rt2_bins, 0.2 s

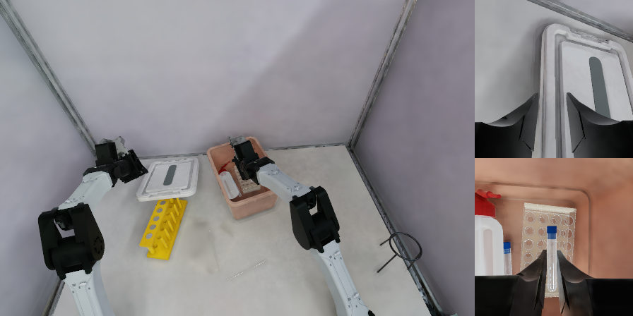R 585 -73 62, 74 9 -67, 30 -94 19, 12. L 583 346 107, 76 -9 -64, 18 -92 35, 35. Camera -76 -19 853, 68 -2 -73, -6 -100 -3

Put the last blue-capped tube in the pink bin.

0 128 128 128 128 128 128 255 128 128 128 128 128 128 153
